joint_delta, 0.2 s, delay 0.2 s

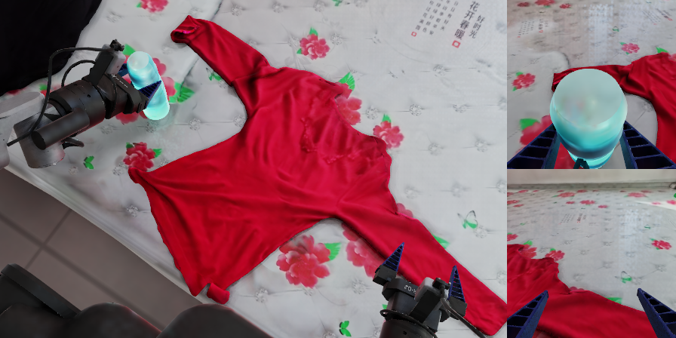R joints 10 -15 9 -108 -10 14 -87, 445 -217 167, 95 14 -27, 14 -99 -1, 103. L joints 1 73 -21 -89 14 -2 34, 462 457 189, 87 -12 -48, -14 -99 -1, 60. Camera 143 -14 1185, 25 16 -95, 54 -84 0

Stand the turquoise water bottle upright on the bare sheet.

L658500606479490429517461
